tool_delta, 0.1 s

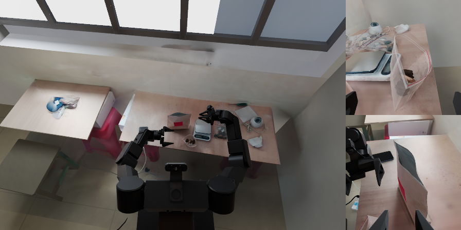R 183 1080 698, -87 40 28, 30 0 95, 25. L -11 1262 632, 100 6 -3, -4 13 -99, 94. Camera 1367, -1 84 55, 100 1 0

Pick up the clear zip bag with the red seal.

R500500499500499501501 L495499511494500501500
